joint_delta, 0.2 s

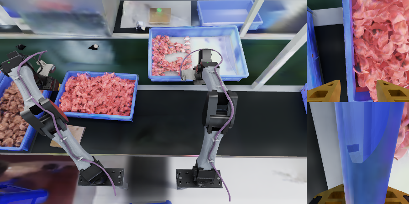R joints -3 122 101 -41 -1 -93, 520 -254 89, 46 -1 -89, 89 1 46, 15. L joints 38 130 135 -83 12 41, 398 498 165, 29 -4 -96, -9 -100 2, 35. Camera -84 -27 894, 48 2 -88, 2 -100 -1

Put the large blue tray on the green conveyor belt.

R496589643488477497485 L500500500500500500501
